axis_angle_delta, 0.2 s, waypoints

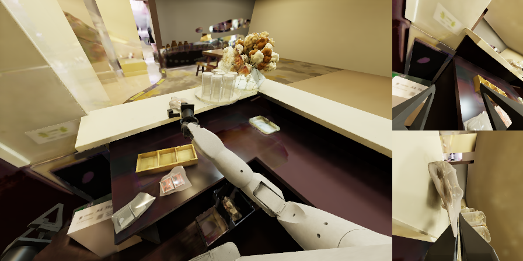R 762 -83 286, 99 -16 5, -6 -5 100, 1. L 412 477 148, 98 -4 -20, 8 -82 56, 89. Base. Head -17 42. Camera 170 42 618, 71 -22 -67, -30 -95 0

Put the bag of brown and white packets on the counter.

right position: -0.1 0.5 -0.7; rotation: -0.63 -0.43 0.64 1.1; gripper: 0.0
left position: 0.0 0.0 0.0; rotation: -0.08 -0.87 0.49 0.1
